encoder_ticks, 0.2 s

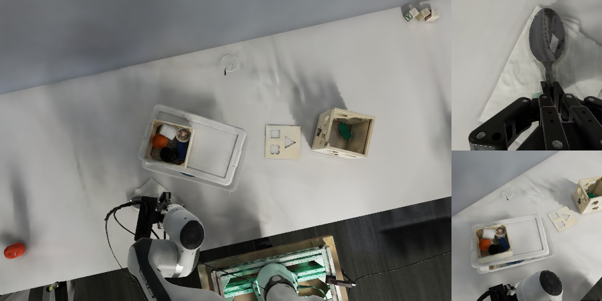R joints 29 9 17 -140 71 170 87, 408 375 22, 17 47 -87, 94 -34 0, 10. Camera 519 84 963, 4 0 -100, -21 -98 -1
2375,2155,2239,456,2857,3987,3034,10

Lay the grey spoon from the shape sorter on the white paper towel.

2377,2148,2236,450,2858,3986,3036,0
